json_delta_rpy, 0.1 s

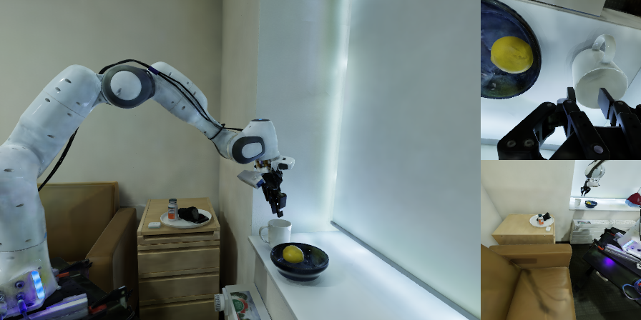R 684 -334 229, 23 -7 -97, 48 88 5, 35. Camera -197 -860 564, 78 62 -14, 62 -78 1

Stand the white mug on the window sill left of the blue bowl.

{"arm": {"grip": 0.39}}
